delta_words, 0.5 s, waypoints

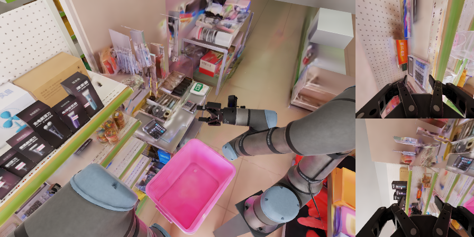R 89 638 522, -96 17 23, 18 98 5, 88. L -507 797 207, -81 57 16, 52 81 -27, 66. Camera 1186, 0 79 61, 100 0 0

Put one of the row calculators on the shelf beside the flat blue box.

R right 0 tipaway 0 close 1 L right 8 up 9 away 5 tipaway 0 close 1
